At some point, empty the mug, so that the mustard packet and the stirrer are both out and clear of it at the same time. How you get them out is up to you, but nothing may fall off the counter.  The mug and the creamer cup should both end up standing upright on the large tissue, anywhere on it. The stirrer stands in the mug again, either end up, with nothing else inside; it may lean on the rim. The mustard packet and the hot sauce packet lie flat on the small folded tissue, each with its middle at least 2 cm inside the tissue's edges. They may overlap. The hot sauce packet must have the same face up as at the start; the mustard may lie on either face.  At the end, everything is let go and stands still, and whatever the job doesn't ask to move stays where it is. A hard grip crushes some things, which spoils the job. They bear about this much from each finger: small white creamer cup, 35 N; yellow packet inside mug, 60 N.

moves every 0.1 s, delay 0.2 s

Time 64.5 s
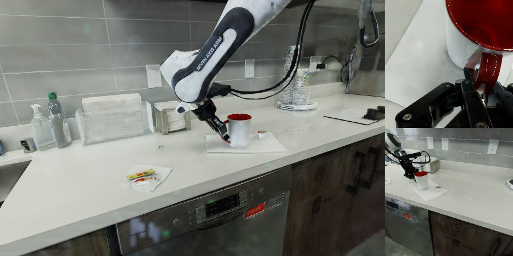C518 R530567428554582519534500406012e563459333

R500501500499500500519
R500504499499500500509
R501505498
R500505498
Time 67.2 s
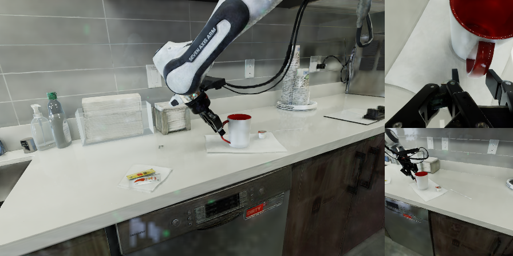C518 R523559428553582520534501406040e562458332

R538442511497504501500
R560461523497506502500
R575476532497507503500
R582494536497508504500
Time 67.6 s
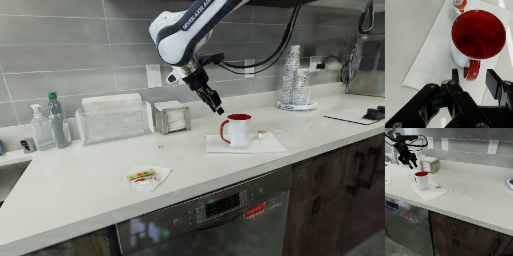C518 R526540431552583519532502405040e564453329

R581506538497508505500
R577517538498507506500
R573523538498507506500
R570528539499507506500
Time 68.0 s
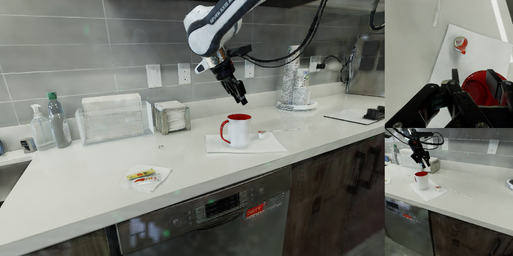C518 R551537442551585513524500403040e572452332

R569530541499507506500
R568530543499506505500
R567530544499506505500
R555532540499505505500
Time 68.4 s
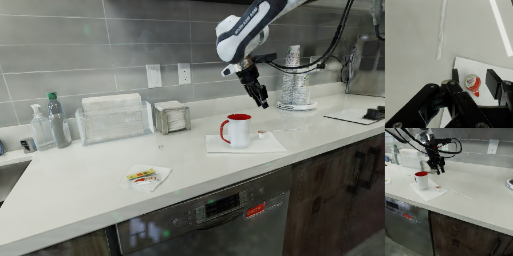C518 R574545453547588507515500401040e580456338

R543535535499505505500
R522534525500503503500
R505531517
R496520511
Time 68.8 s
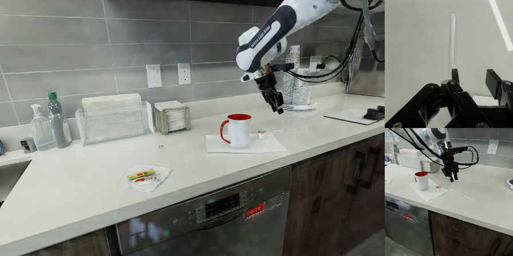C518 R593555463543590503509499400040e585464346

R493509506
R495501504
R496497503
R496497502
